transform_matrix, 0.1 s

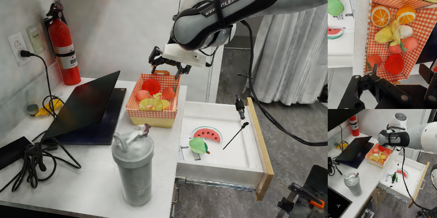R 744 -42 156, 40 5 -92, 65 69 32, 88. Camera 246 522 551, 53 -61 -59, -75 -67 1
matrix: -0.644 0.653 0.400 0.744 0.727 0.685 0.052 -0.042 -0.240 0.324 -0.915 0.156; gripper: 0.088

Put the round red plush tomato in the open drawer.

matrix: -0.593 0.688 0.418 0.773 0.763 0.645 0.021 -0.047 -0.255 0.332 -0.908 0.148
